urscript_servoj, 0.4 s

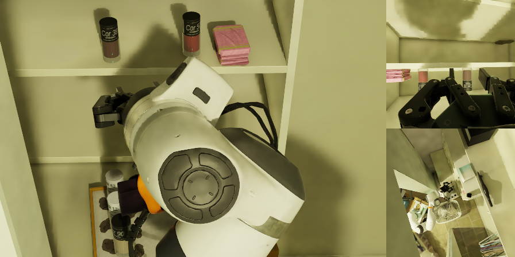R joints 2 66 110 -93 -113 125 51, 724 -338 1013, 83 -43 -35, 47 88 2, 47. Camera 169 65 1504, 57 -52 -63, -68 -74 -1
servoj([0.0338, 1.1562, 1.9192, -1.6177, -1.9710, 2.1853, 0.8900])
rq_move(118)

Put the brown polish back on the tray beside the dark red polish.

servoj([0.2997, 1.1389, 1.8757, -1.2603, -1.9410, 2.2019, 0.6949])
